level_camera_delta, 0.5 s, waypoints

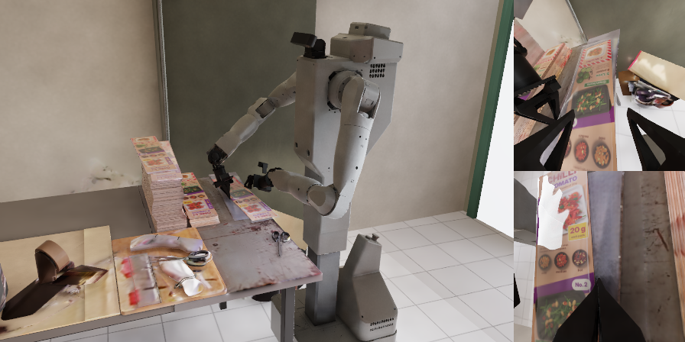R -135 878 2035, 36 83 -43, -92 23 -33, 0. L -21 843 2087, -56 50 66, 83 36 43, 80. Camera 899, 0 34 94, 100 0 0

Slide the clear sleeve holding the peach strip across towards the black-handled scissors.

R485438520498502504500 L519485454504493488499
